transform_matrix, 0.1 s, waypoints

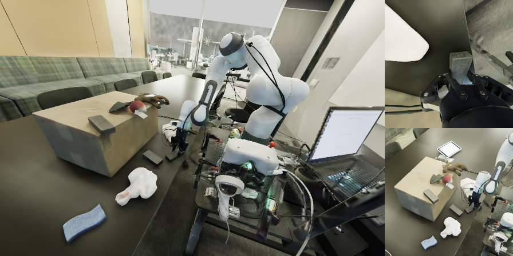R 384 11 26, 2 44 -90, -88 44 20, 53. Camera 196 563 595, 17 -83 -53, -95 -29 15
matrix: -0.479 -0.878 0.016 0.384 -0.785 0.437 0.439 0.011 -0.393 0.198 -0.898 0.026; gripper: 0.053

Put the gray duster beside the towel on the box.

matrix: -0.481 -0.876 0.012 0.386 -0.780 0.435 0.450 0.028 -0.399 0.207 -0.893 0.092; gripper: 0.013
